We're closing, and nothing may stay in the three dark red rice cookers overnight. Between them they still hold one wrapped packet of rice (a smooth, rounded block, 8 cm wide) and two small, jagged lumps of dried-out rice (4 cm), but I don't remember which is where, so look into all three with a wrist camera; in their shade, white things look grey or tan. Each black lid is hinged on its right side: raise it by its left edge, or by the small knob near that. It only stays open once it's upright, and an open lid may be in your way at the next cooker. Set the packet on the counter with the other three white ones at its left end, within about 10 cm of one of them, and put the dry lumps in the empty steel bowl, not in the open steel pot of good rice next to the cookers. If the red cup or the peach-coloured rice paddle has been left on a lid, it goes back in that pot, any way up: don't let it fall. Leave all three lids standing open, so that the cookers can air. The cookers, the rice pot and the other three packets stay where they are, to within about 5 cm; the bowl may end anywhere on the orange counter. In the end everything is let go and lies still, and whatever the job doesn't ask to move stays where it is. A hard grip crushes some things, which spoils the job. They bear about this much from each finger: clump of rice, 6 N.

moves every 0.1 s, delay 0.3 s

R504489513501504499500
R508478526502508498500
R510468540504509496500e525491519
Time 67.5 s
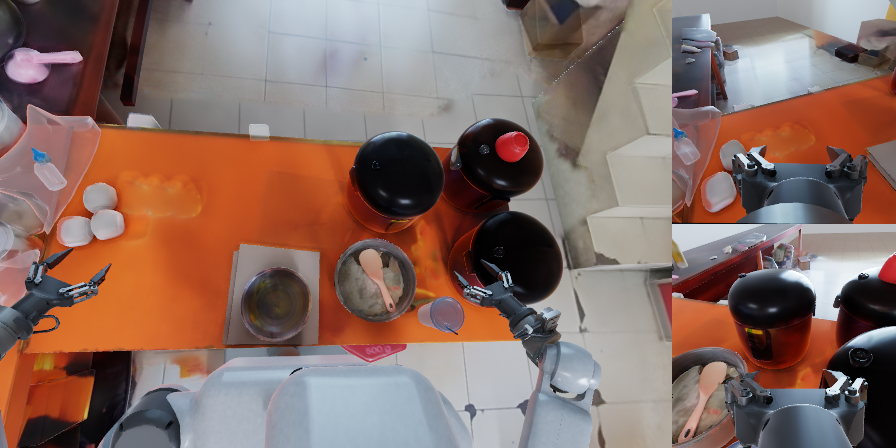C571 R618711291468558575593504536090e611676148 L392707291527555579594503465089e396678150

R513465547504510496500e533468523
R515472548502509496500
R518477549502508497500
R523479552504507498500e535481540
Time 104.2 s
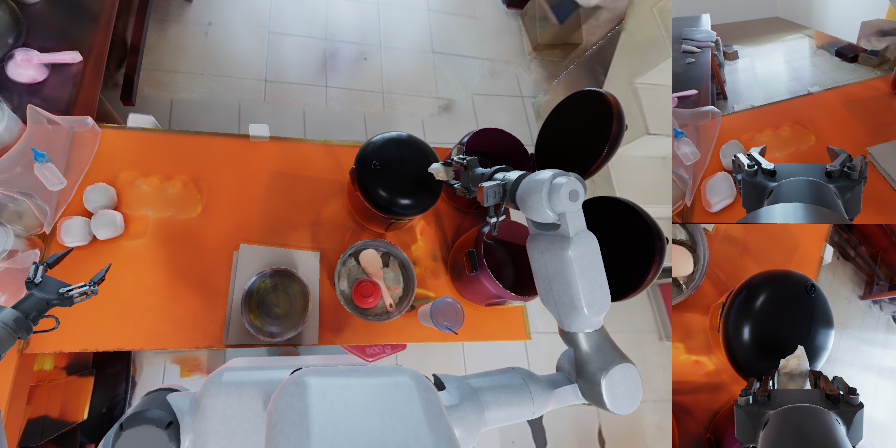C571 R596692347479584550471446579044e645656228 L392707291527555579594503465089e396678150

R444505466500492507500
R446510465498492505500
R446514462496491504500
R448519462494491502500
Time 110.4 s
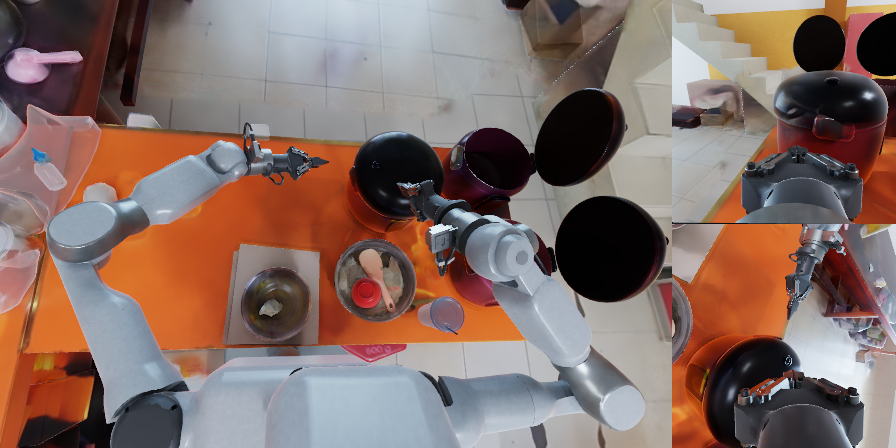C571 R562680332472571565471430565000e645656223 L531725368593526524526499403000e408667289

L516506498
L505503500
L498501502
hold
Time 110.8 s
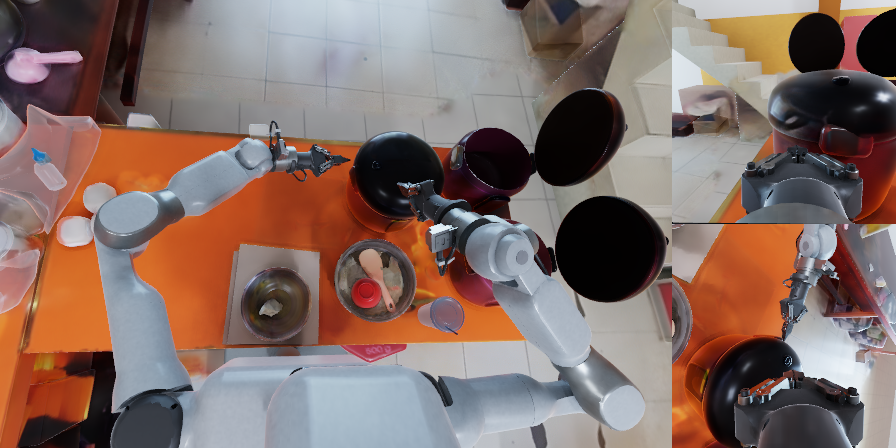C571 R562680332472571565471430565000e645656223 L546728371595524522523500403000e421670295

hold
L502501499
L503501498
L505501497
L505501497
L505501497e506491503
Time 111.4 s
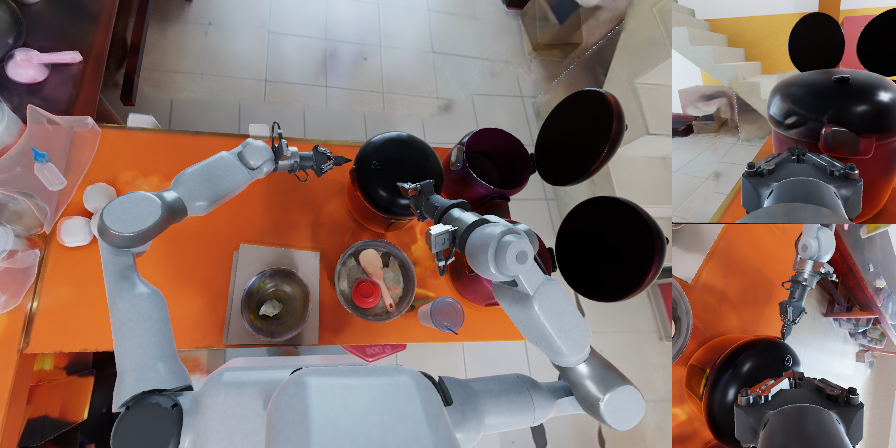C571 R562680332472571565471430565000e645656223 L546728371594524522523501403000e422670295

L505501497e506490503
L505500497
L504499498
L505499498
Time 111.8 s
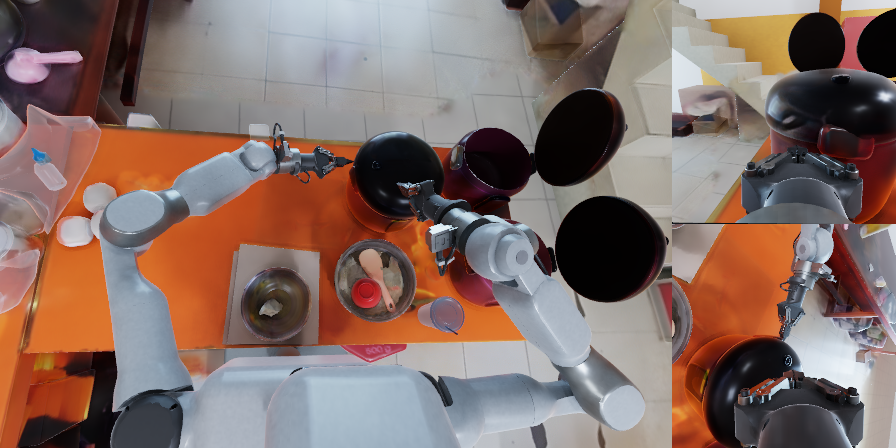C571 R562680332472571565471430565000e645656223 L547729371594524522523500403000e423669296

L506498498
L506499497
L506499497e506492502
L507499495e507491503
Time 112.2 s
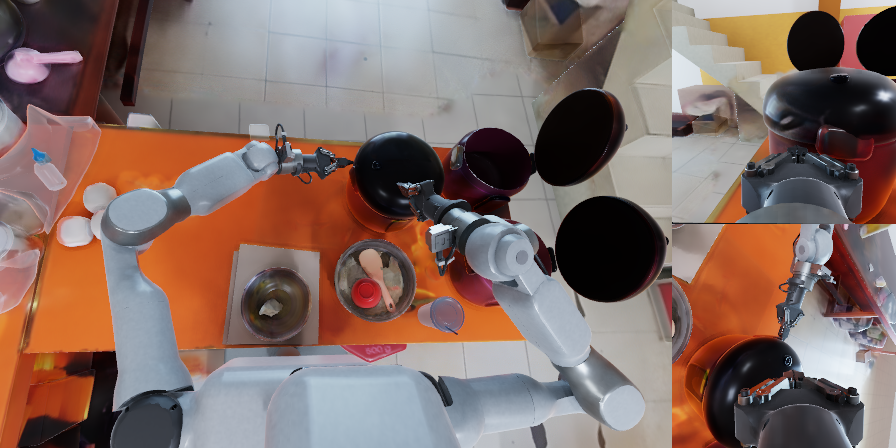C571 R562680332472571565471430565000e645656223 L548729370594524523523500403000e424668296

L500500500500500500500
hold
hold
hold
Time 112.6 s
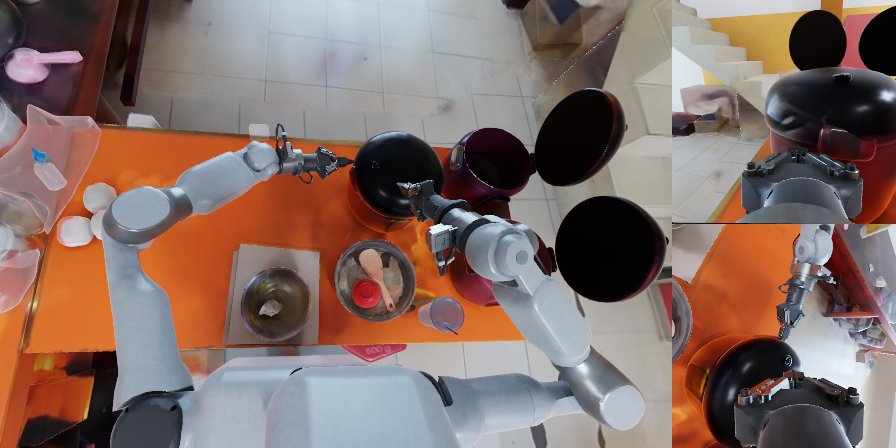C571 R562680332472571565471430565000e645656223 L549729371594524524524500403000e425666297

L502491499
L503482499
L504470499
L506463499
L513458497
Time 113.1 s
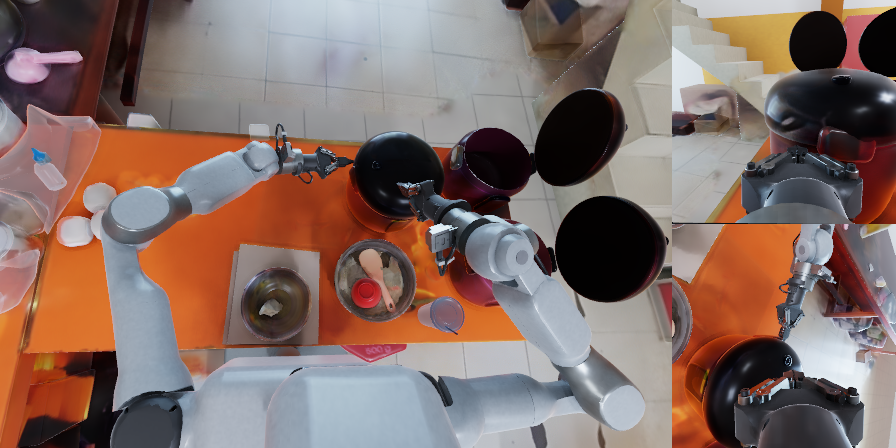C571 R562680332472571565471430565000e645656223 L549728371594525523524500403000e425665297

L518456496
L516470494
L509486496
L503497498
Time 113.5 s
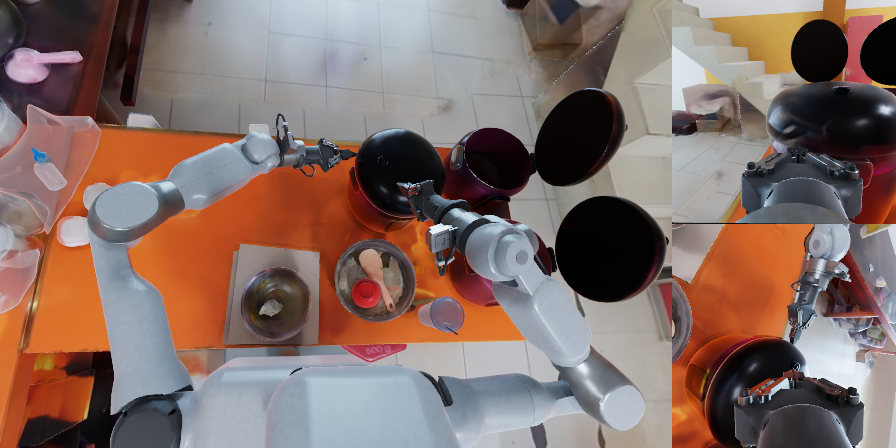C571 R562680332472571565471430565000e645656223 L550716371594526524525500403000e423659296

L503498498
L503498498
L503498498
L503498498
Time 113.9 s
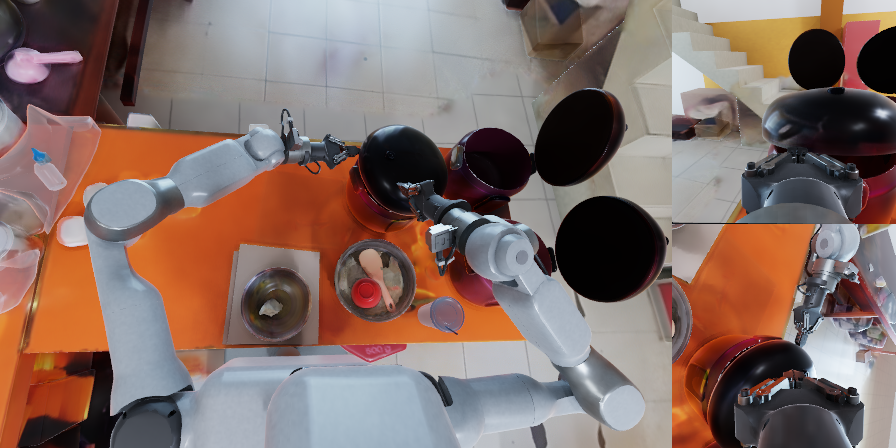C571 R562680332472571565471430565000e645656223 L552711371594524524524500403000e423656297

L502498499
L501498500
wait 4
L507486498501499499500
L513473497501499498500
L519461494502499496500
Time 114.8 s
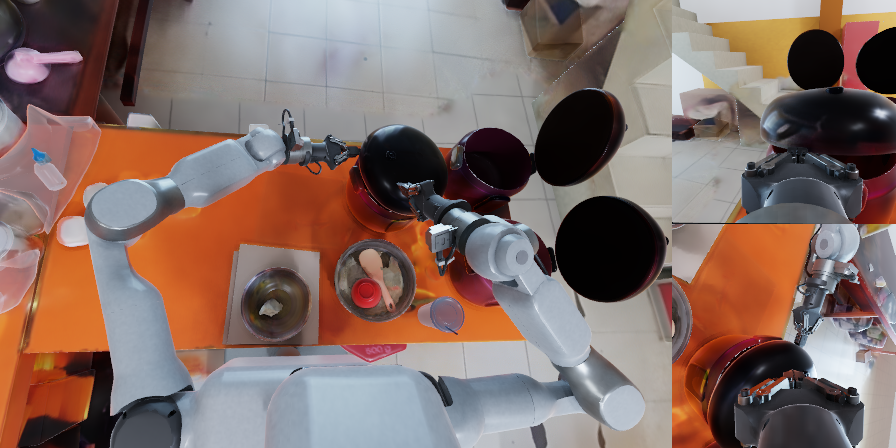C571 R562680332472571565471430565000e645656223 L553711370594524523524500403000e424656297

L521459494502498495500
L524461491501498495500
L525460493501498496500
L528462493501499496500e509498502
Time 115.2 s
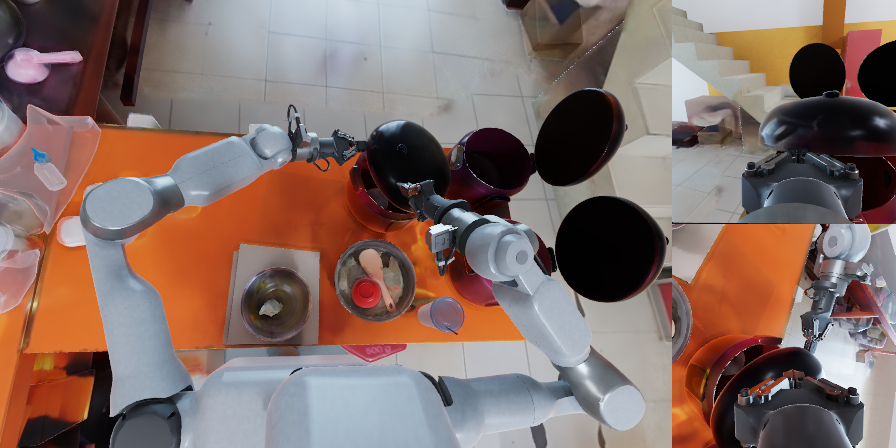C571 R562680332472571565471430565000e645656223 L557702370594521526526501404000e424653296

L529463494502499496500e512501503
R511509511 L525472496501499496500
R522517523 L521480496500499497500
R535513527 L510490501
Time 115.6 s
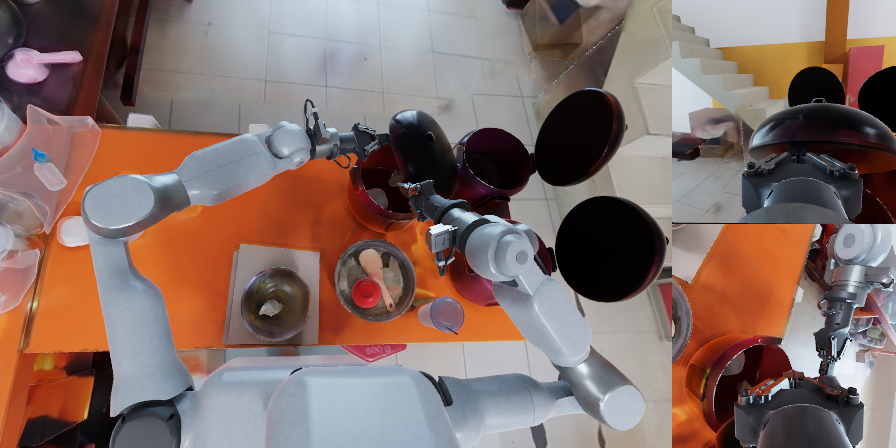C571 R562680332472571565471430565000e645656223 L568685367595515529529501404000e427649297

R542502526498502501500 L502497502
R546482519499503502500 L497502504
R546470511499503502500 L497502504
R550464512500504502500 L484503502
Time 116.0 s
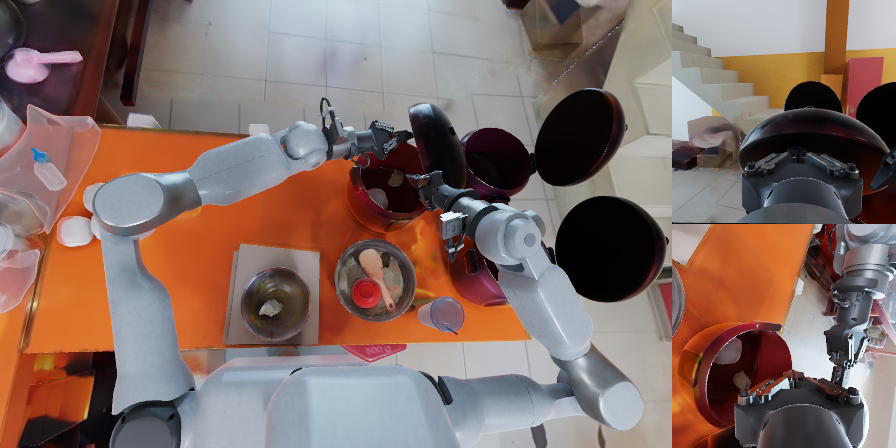C571 R571684341471571564471429565000e645658222 L577676365595510529530500404000e431649298

R550467512500504502500 L470505499e472506493
R545475511500504501500 L451507495e455507487
R540481510500503501500 L441509488
R535487508 L435510487499499501500
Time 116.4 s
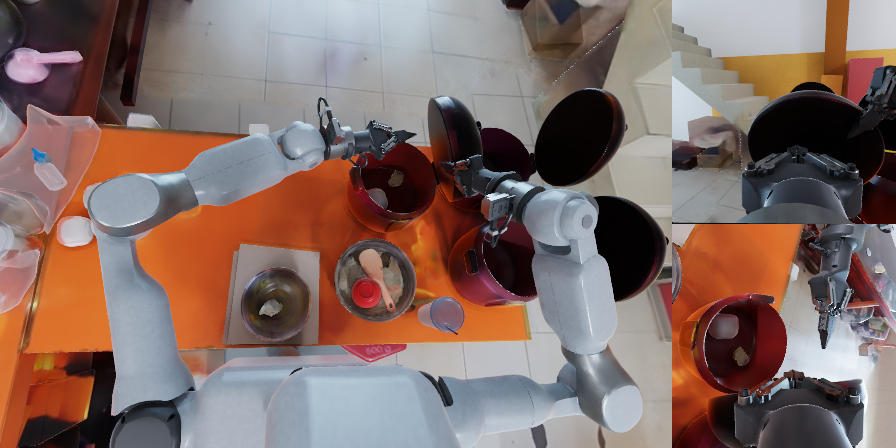C571 R590674346472572563475431568000e645658221 L574675365595510530530500405000e427649297

R533489507500502501500 L435510485499498502500
R518493504 L435510486498496504500
R505496502 L436512485497494506500
R498498500 L436512485496493507500
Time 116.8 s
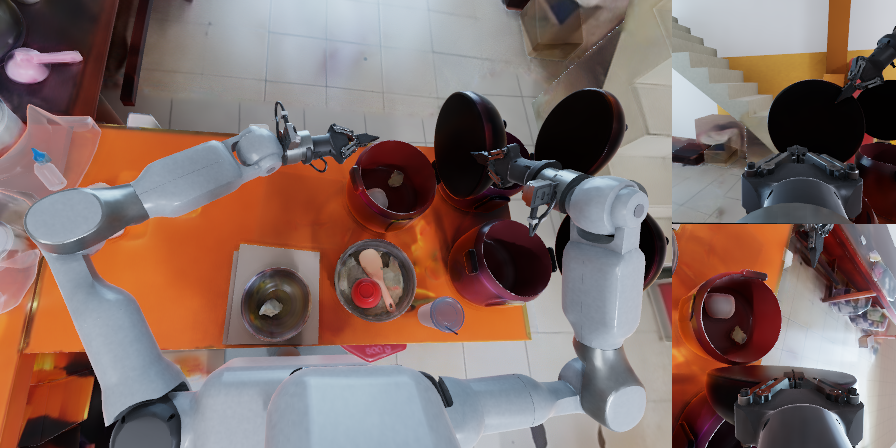C571 R606668350473572564478431569000e645657222 L549677361594510531532500405000e407650288

R499498500 L436512484496492507500
L435512486496492507500e459503452
L435512485495492507500e463506450
L436510486496492507500
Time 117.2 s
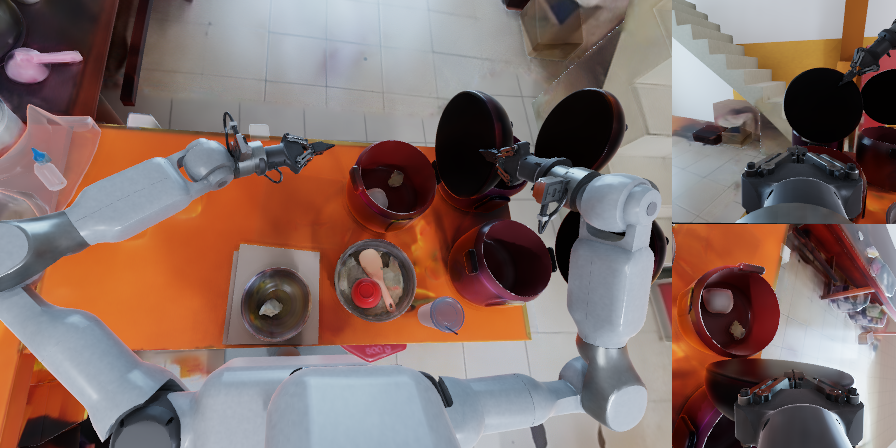C571 R609667351473572564479431569000e645656223 L522681356590519539540498409000e388648272

L437509486496492507500
L435512485496491507514
L435512484496492506507
L437513481496493506516
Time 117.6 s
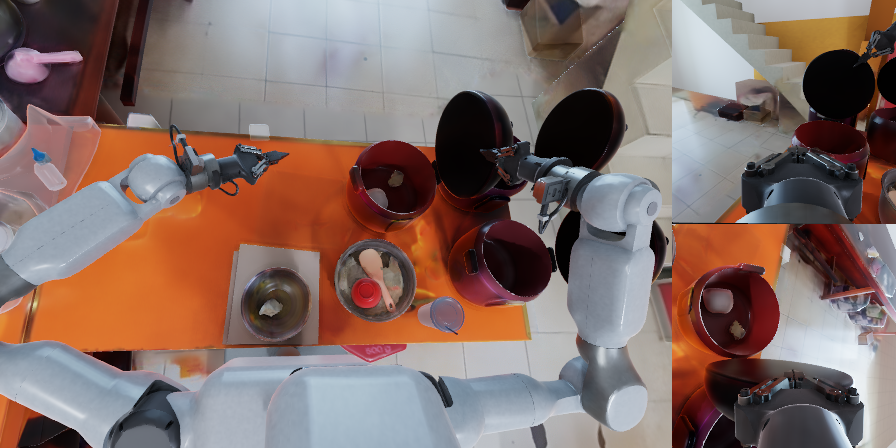C571 R608667351473572564479431569000e645656223 L496685350582531548551498414000e374649251

L437514480496492506511
L439514477496492505528
L440514476496493505522
L440514475497493505534
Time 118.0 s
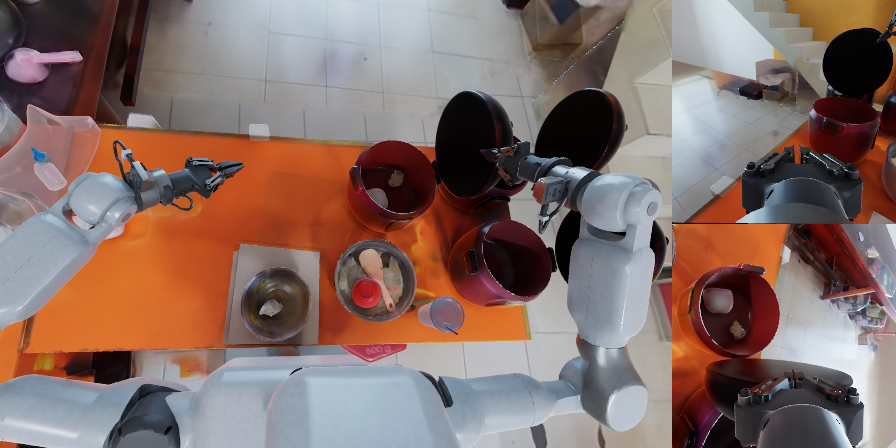C571 R608667351473572564479431569000e645656223 L472689344574540554559498420009e366653231

L439512476497493505524
L440512476497493505535
L439511477497492505524
L449510481497493504526
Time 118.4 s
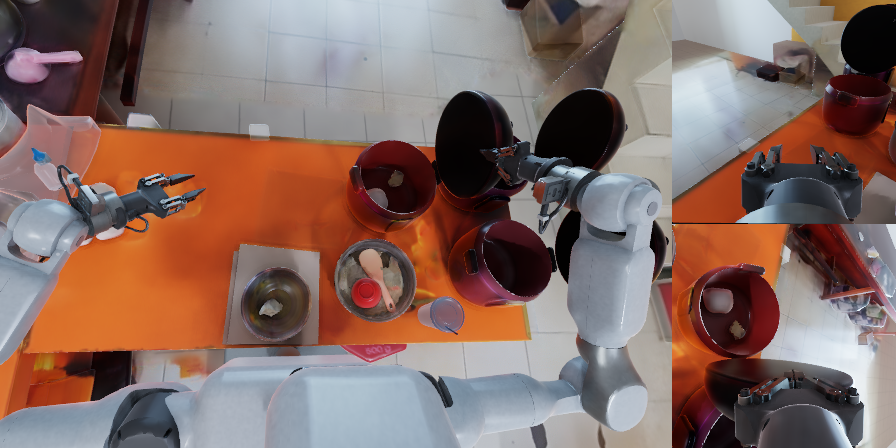C571 R608667351473572564479431569000e645656223 L444695332564550559568499427048e365663207

L459509486498495503515
L478507492499497501508e503496486
L491504498e501493493
L498504499
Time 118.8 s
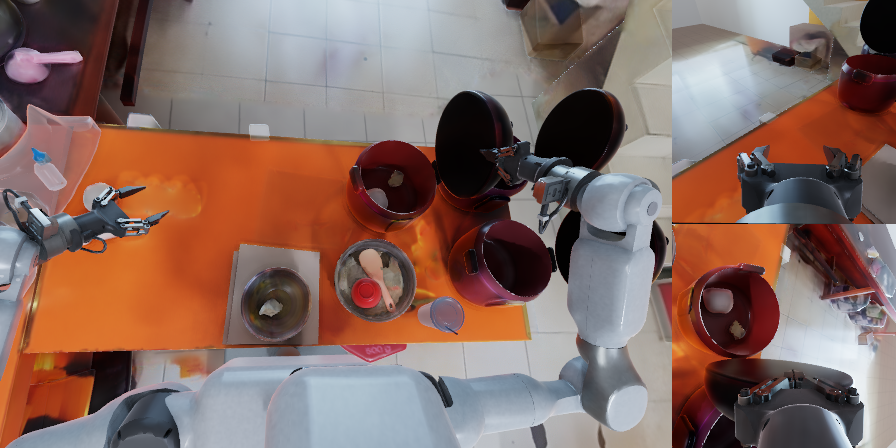C571 R608667351473572564479431569000e645656223 L423699322555556562574502432084e368670192

L498503499
L499503499
L499503499
L499502499
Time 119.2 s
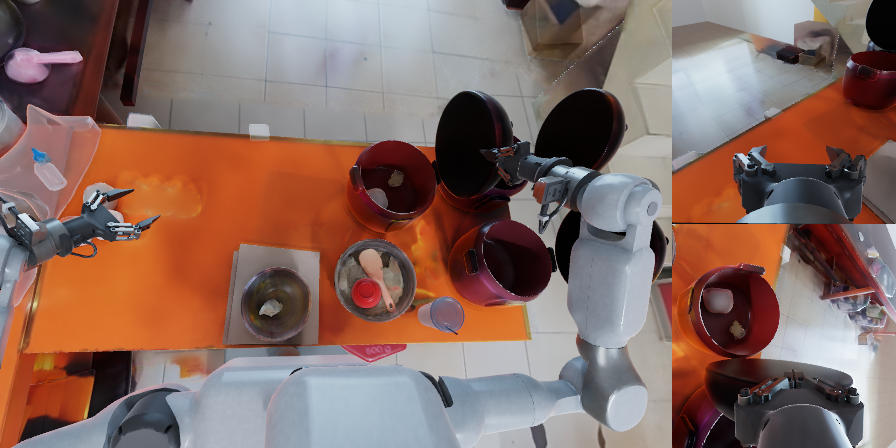C571 R608667351473572564479431569000e645656223 L419700321554556563575502434088e369669189

L499502500
hold
R482505497499500500514
R465510494498500500507
R453528495492496499536
R453544498485493499531
R457555501480493497540
R463558502477495496540
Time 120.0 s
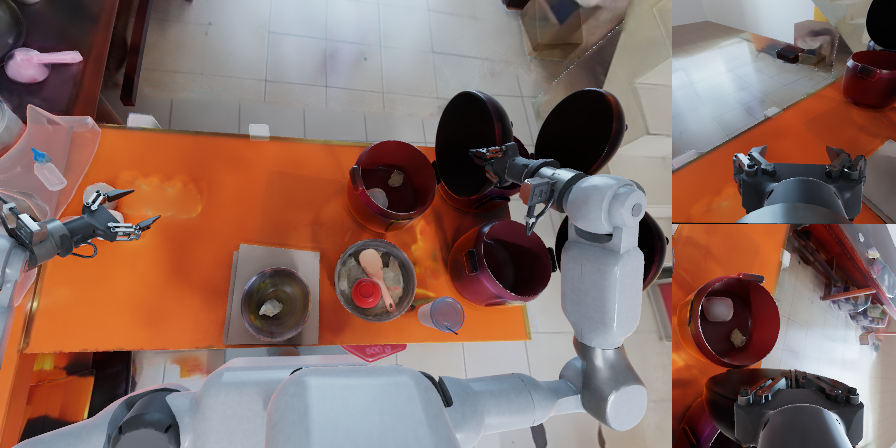C571 R602668349473572564480431570007e645656223 L419700321554556563575502434088e369669188

R467560502474498494540
R470559502473500492532
R473559502473502490518
R476560502474504489508e451467568
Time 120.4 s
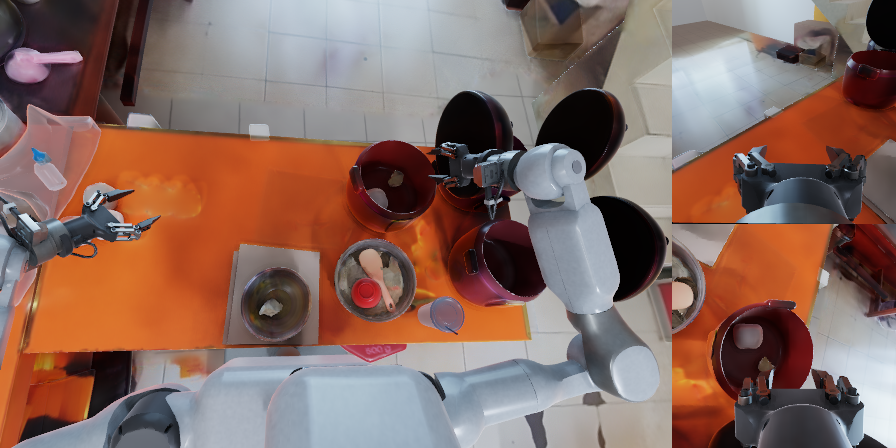C571 R583689349471588537472455585064e640643239 L419700321554556563575502434088e369669188

R482559501481502491500e457479554
R490557501487501492500
R494556498492501496500
R496556497496501498500
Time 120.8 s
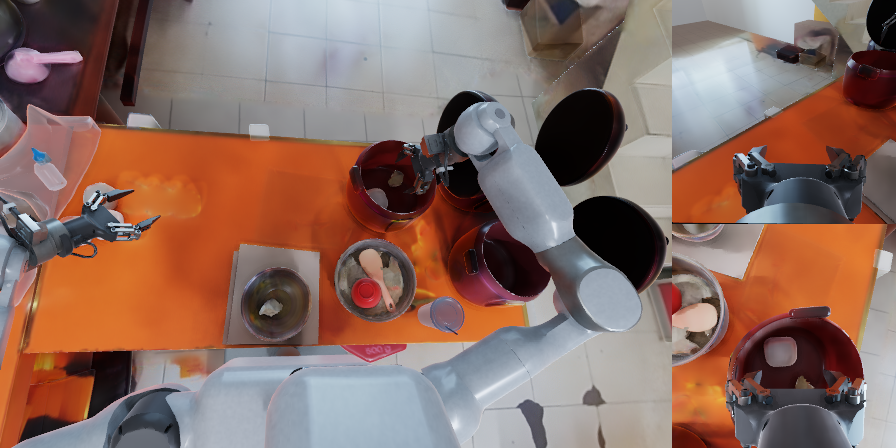C571 R573709349481598507473488595089e627631261 L419700321554556563575501434088e369669188

R499550496e493509512
R500544495e493506510
R500525496
R500510496
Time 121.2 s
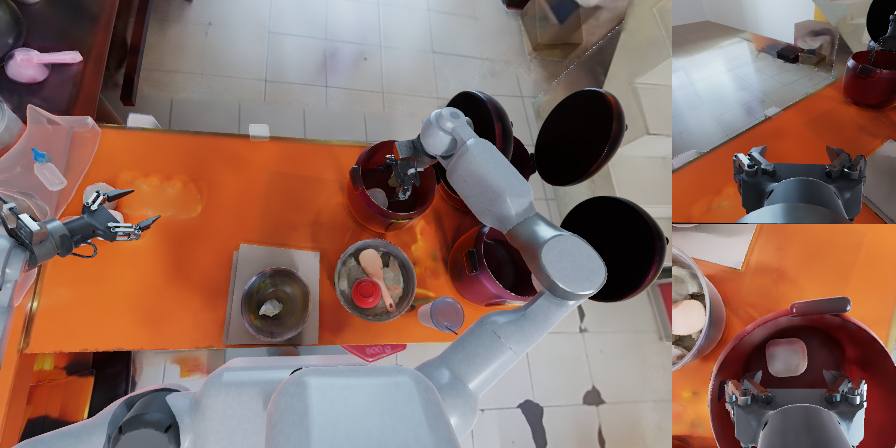C571 R570732350488599496474500597089e618632273 L419700321554556563575501434088e369669188

R500502499
hold
hold
hold
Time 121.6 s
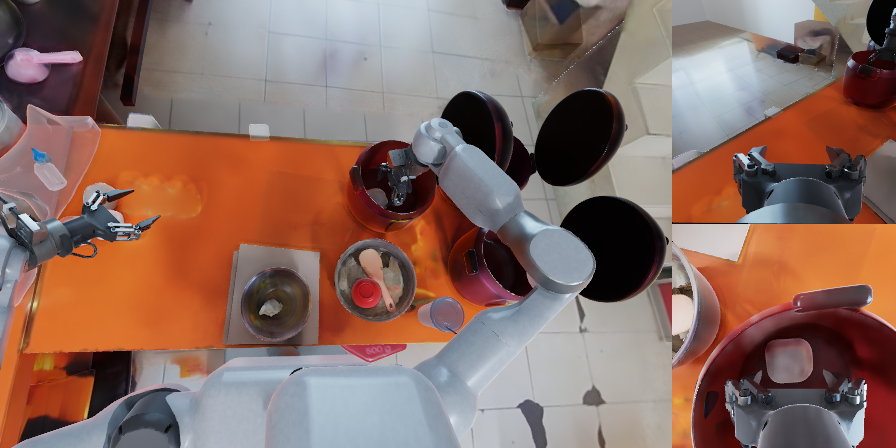C571 R570740349488599495474502596089e617634275 L419700321554556563575501434088e369669188

R499512498500498500500
R497524497500497500500
R497529494
R497527494
R498525496
R498524497
R500515497499499500494
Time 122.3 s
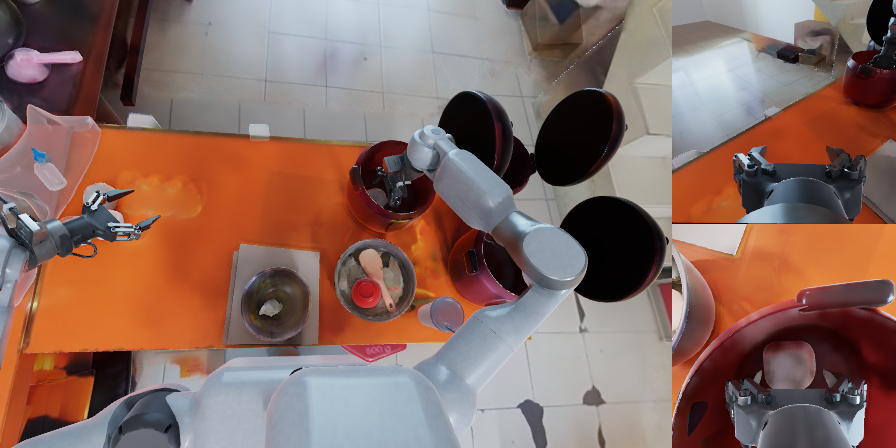C571 R569748349488599495472501596089e616636277 L419700321554556563575501434088e369669188

R501506499499499500494
R501501501500500499487
R501501500500500499487
R500500500500500500487
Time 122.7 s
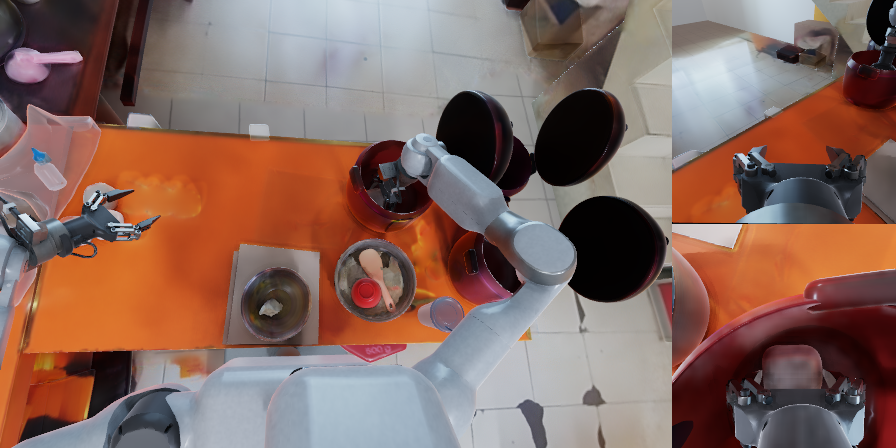C571 R568755348488599494471502596086e615639278 L419700321554556563575501434088e369669188

R500500500500500500487
R500501500500500500487
R500501500500500500487
R500501500500500500494
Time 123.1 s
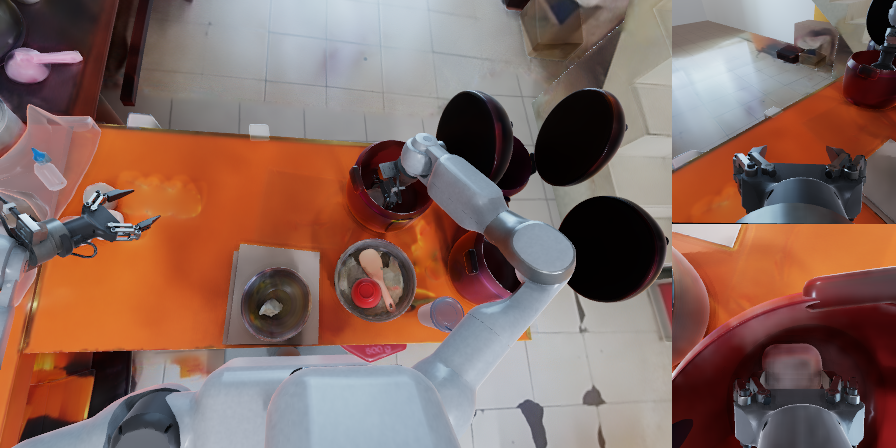C571 R568755348488599494471502596075e615639279 L419700321554556563575501434088e369669188

R500501500500500500494
R500501500500500500494
R500501500500500500504
hold
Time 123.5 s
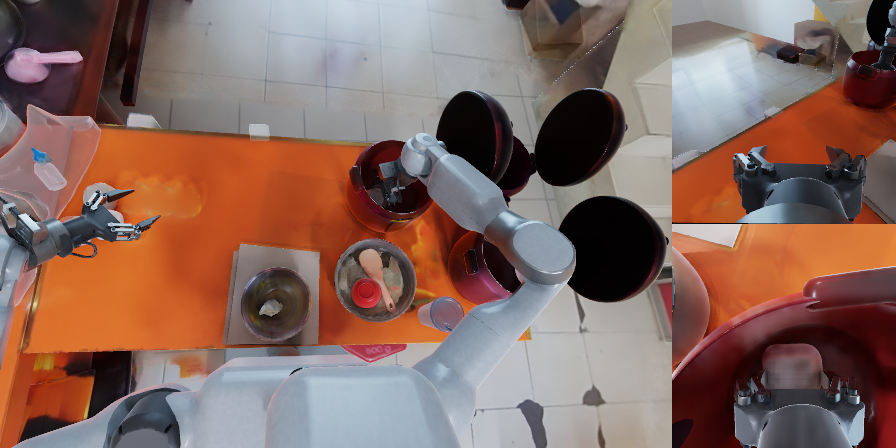C571 R568755347488599494471502596074e615639278 L419700321554556563575501434088e369669188

hold
R500484500
R501468500
R501453503
R502449505
R502442504
R502435504
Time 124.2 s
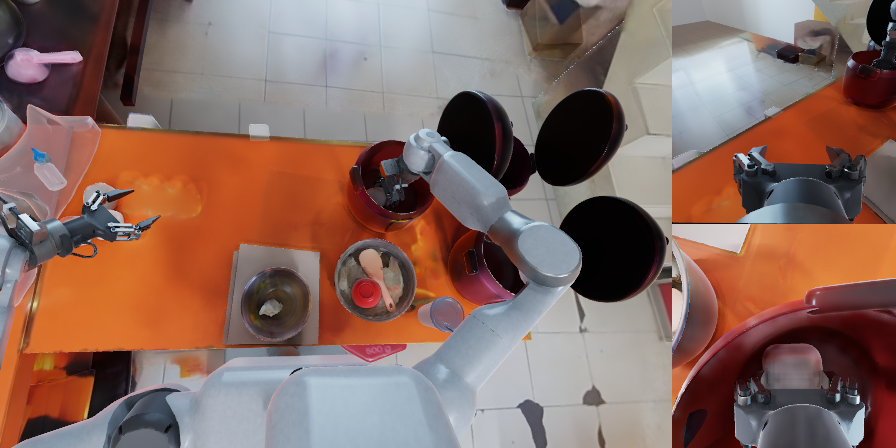C571 R568749347489599493470504595074e616636277 L419700321554556563575501434088e369669188

R501431505
R500431505503500501500e493465486
R480443501505498501500e489464487
R464453496506497499500
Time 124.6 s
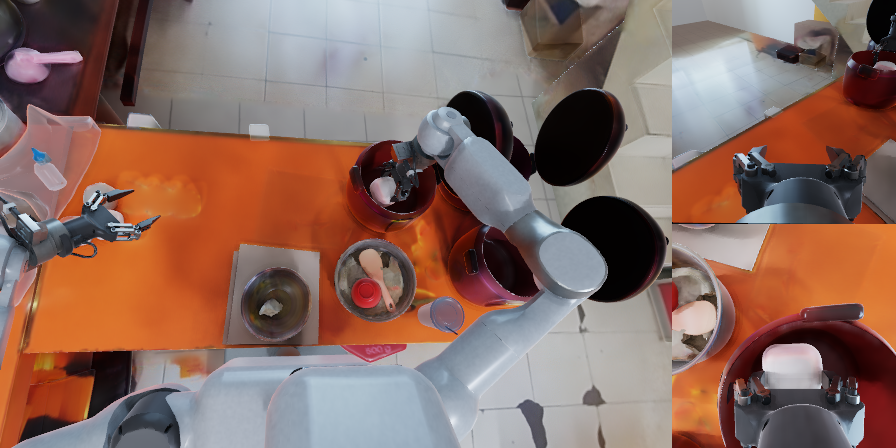C571 R569726347489599492470504595074e616628272 L419700321554556563575501434088e369669188

R446474488506495500500
R439487487507494500500
R438501483505494500500e480483505
R438508482503494500500e476485510
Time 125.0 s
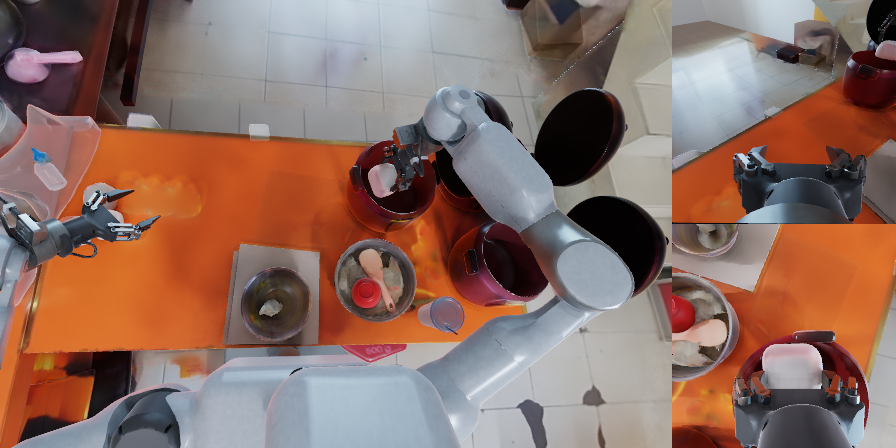C571 R562708346488599497469499595074e614617268 L419700321554556563575501434088e369669188

R444520481500493499500
R445528481499493499500
R450538480497494499500
R453542480495494499500
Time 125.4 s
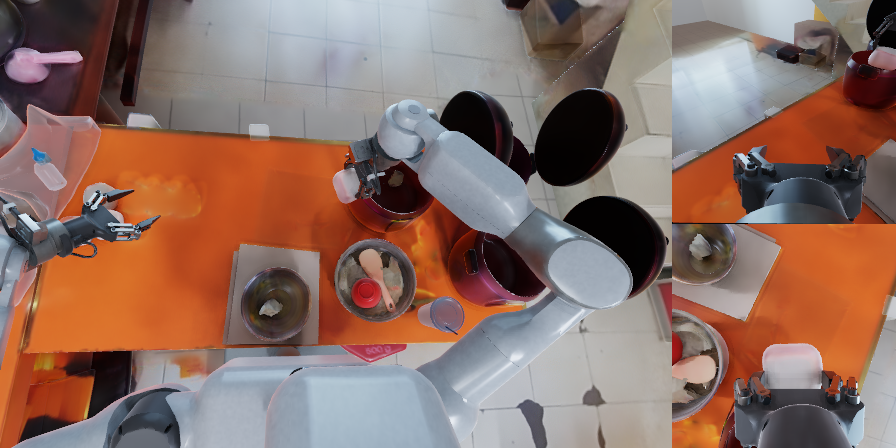C571 R535708340486599504462491592074e606612271 L419700321554556563575501434088e369669188

R457546480494495498500
R458547482494495498500
R461548483494495499500
R464549485495496499500
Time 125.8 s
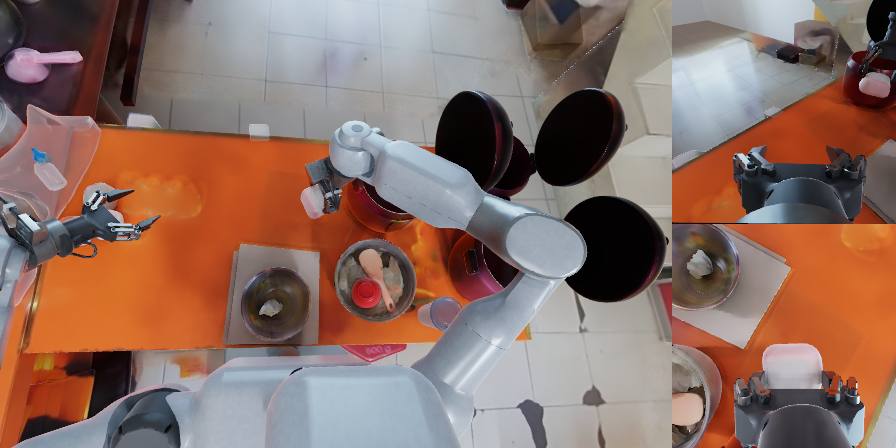C571 R516723333487599499456495589074e594615281 L419700321554556563575501434088e369669188

R474546488496497499500
R482541490497498499500
R491538495
R495539497499499500500
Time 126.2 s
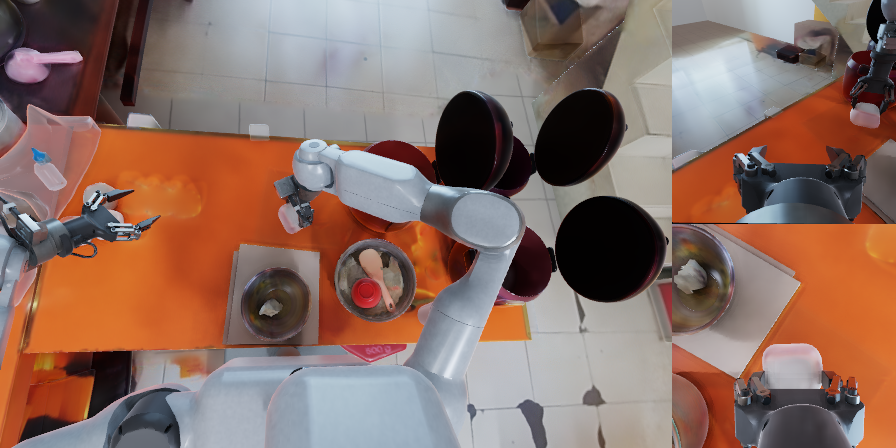C571 R501742327489599491451502587074e581624292 L419700321554556563575501434088e369669188

R499536498
R501532498
R501517499499500499516
R501505499499500499516
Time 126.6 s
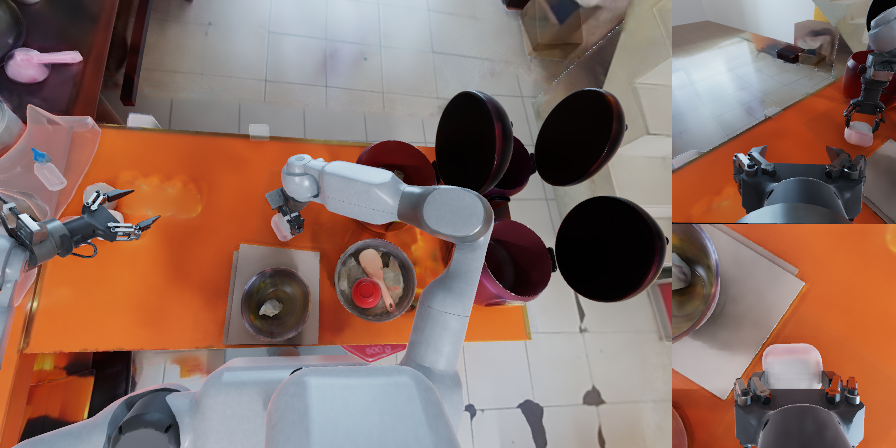C571 R497756325489599490449504586074e575633297 L419700321554556563575501434088e369669188

R499499501500500500512e503503500
Re504503500
hold
hold
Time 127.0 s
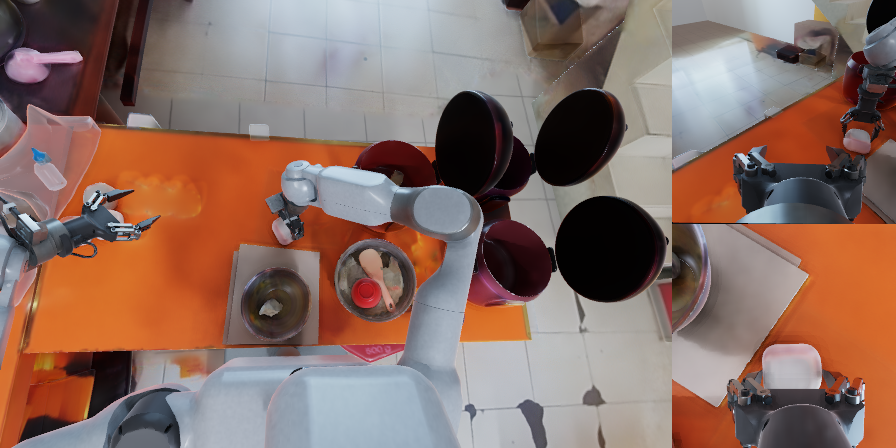C571 R497764324490599489449505586087e574638299 L419700321554556563575501434088e369669188

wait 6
R501480501 L514505500500508504500
R502460502 L528511501501515508500
R506441508503500500500 L540515502501521510500
R512434509504500499500 L544518501501524512500
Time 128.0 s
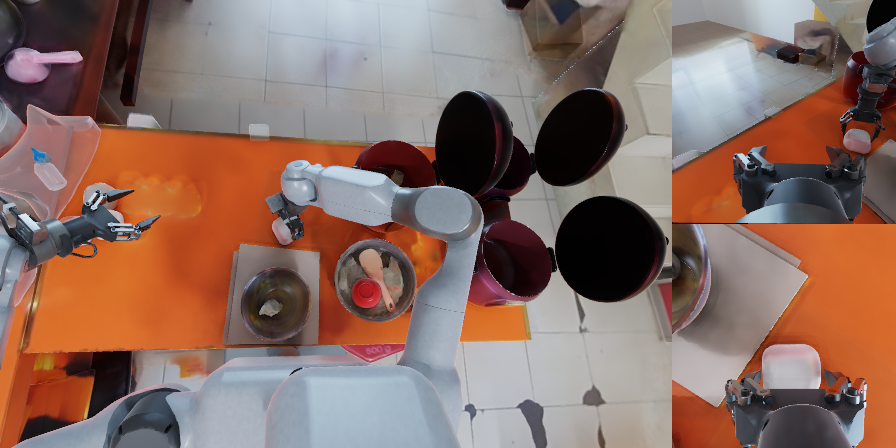C571 R498763324490599488449505586089e575637298 L419701321554557562574503433088e368668190

R527439515506500497495 L545518501502525513500
R540447521508501495495 L545518501502525513500
R550454522509501494491 L544518501501525513500
R553457522509501493493 L544519501501525513500
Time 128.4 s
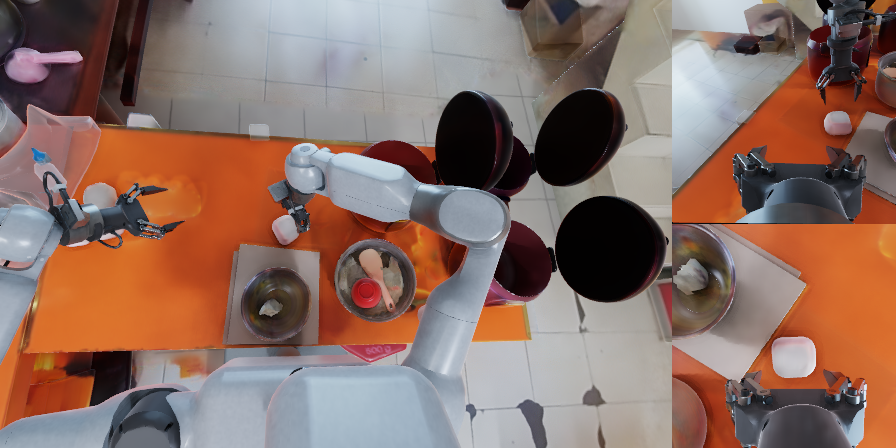C571 R502742326492599491449504586088e580625293 L435707322561565545548515414088e365663206

R556461522509502493491 L542519501502524514500
R556464523510502492494 L541519501502524514500
R560471523510503492494 L541518501502525514500
R561477523510503492500 L540519501502524515500
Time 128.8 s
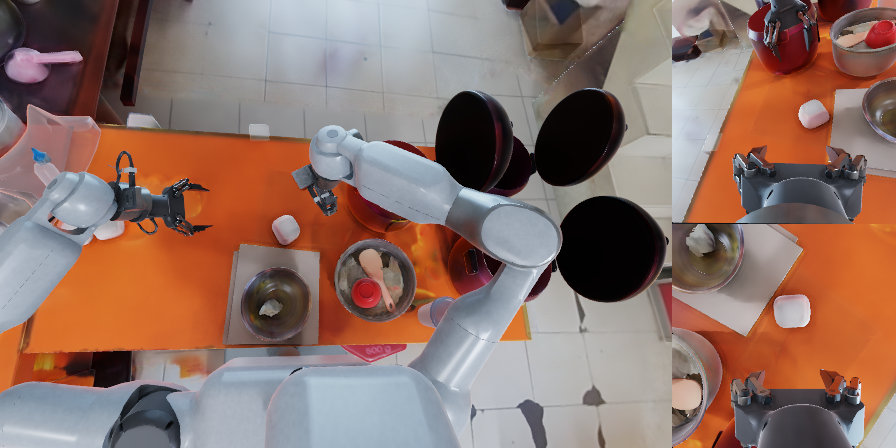C571 R519726334500600501450499586080e587614284 L452713323560575527515522404088e365657226

R564489523509504491500 L538519501503523516500
R564497524509505491500 L537519500503524516500
R561511523508505492500 L534519500503523516500
R558519523507505492500 L533518501504522517500
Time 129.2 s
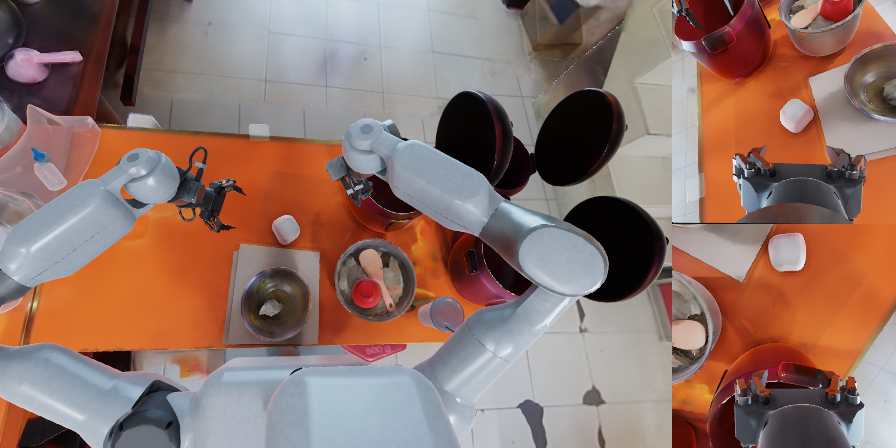C571 R546714346514598517453491588072e596606274 L470722324547588508470524408088e376649255

R546532518504504494500e505512508 L532520500504522518500
R536540515502502497500 L532521501504522517500
R528547512 L529529501504520515500
R523551510 L527536501503517514500
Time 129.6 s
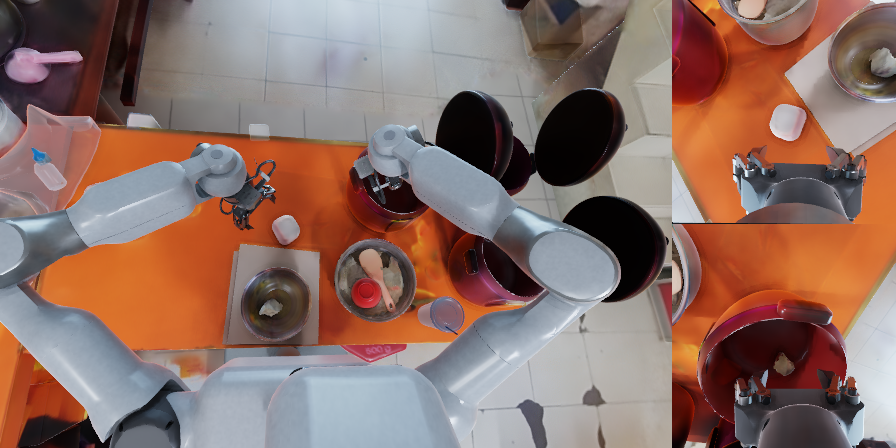C571 R569718357526593528457485589072e601608272 L485731324525597500436517425088e394642277

R518547508 L517539499501510509500
R516542507 L509537500500504503500e524510512
R509523504 L500522501e510504505
R504509499 L499507499
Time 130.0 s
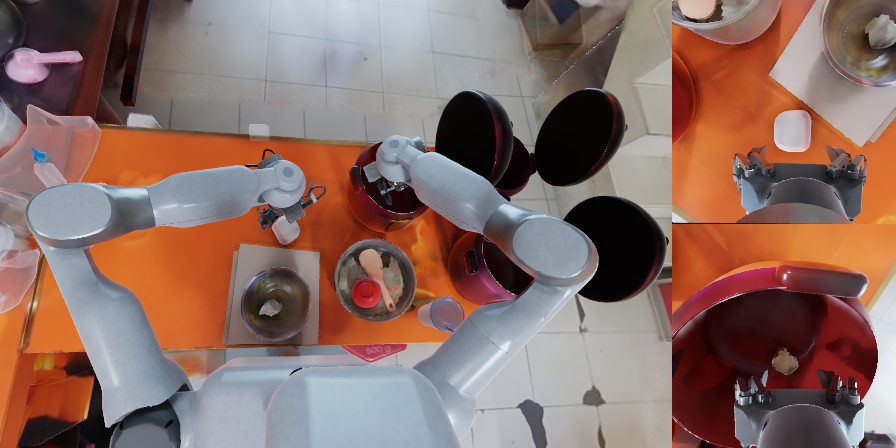C571 R579736363528592529457485589072e602616277 L497743325504600502416504446088e416640291

L501499500
hold
hold
hold
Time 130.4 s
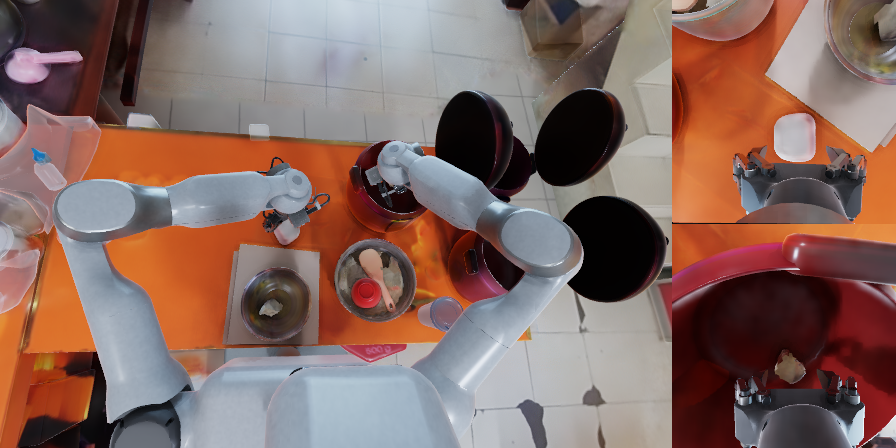C571 R582744364528592528458486589072e603621280 L498751325503600501415503447088e421642294

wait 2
L500511500
L500523499
L499529498
L499527498
L499524500
L499523500
L499514500500499501494
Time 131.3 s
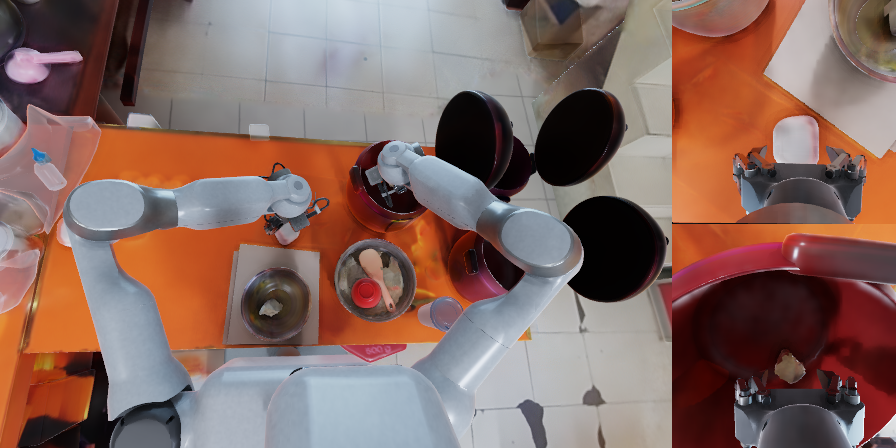C571 R582744365528592528458485589072e603621280 L498758325503600502415503447088e422646295

L499506500500500501494
L500501500500500500487
L499501500500500500487
L499501500500500500487
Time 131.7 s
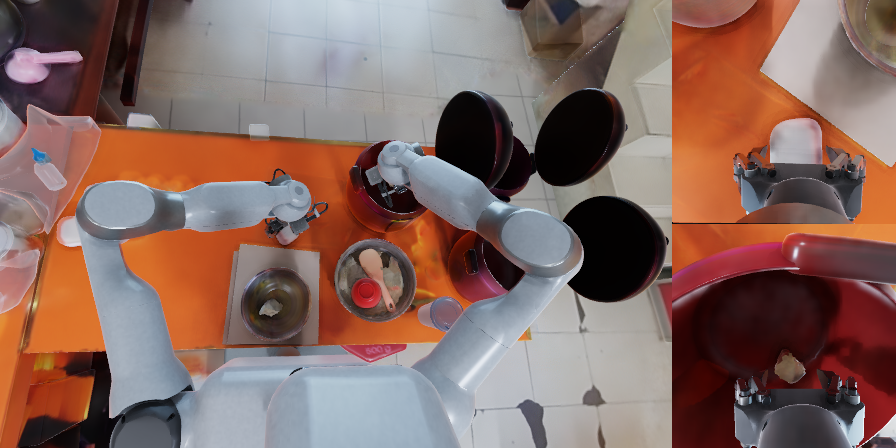C571 R582744365528592528458485589072e603621280 L498765325502600502415503447087e424650296

L499501500500500500487
L499501500500500500487
L499501500500500500487
L499501500500500500487
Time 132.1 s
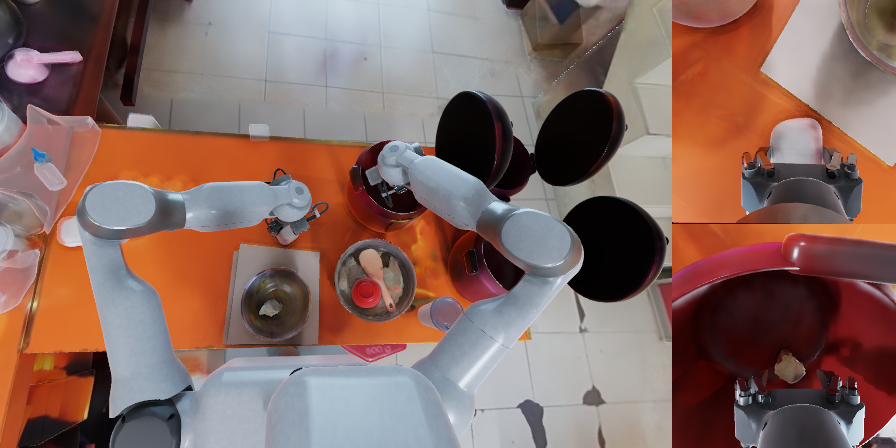C571 R582744365528592528458485589072e603621280 L498765325502600502415503447071e424650296

L499501500500500500487
L499501500500500500494
L499501500500500500494
L499501500500500500494
